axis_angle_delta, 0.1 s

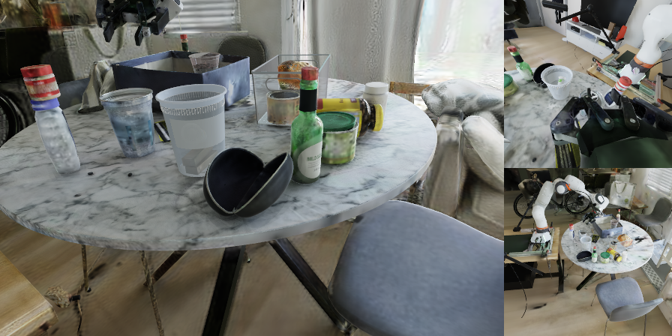R 460 -69 220, -73 -47 -49, -61 77 18, 49. Camera 98 -650 262, 69 56 -46, 60 -80 -6

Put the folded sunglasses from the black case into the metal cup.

done
